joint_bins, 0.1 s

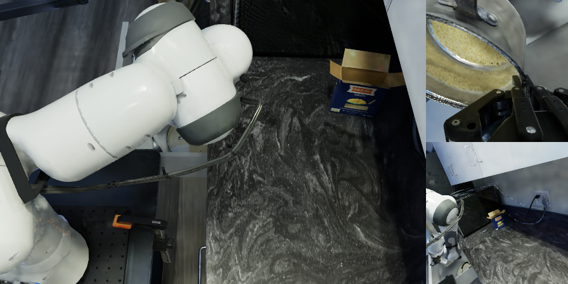R joints 20 68 38 -107 -136 185 35, 119 570 -40, -27 57 -78, -74 -64 -20, 9. Camera 320 -312 981, 0 54 -84, 100 -1 0

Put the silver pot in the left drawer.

129 130 127 130 129 129 127 0
